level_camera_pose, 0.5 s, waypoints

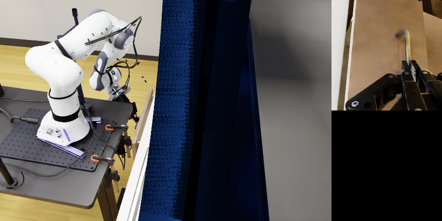R -161 1155 1183, 62 38 -68, -48 88 6, 9. Camera 1223, 0 68 74, 100 0 0
R460789546562538432452588506009

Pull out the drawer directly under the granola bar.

R457789546563539433454588507000
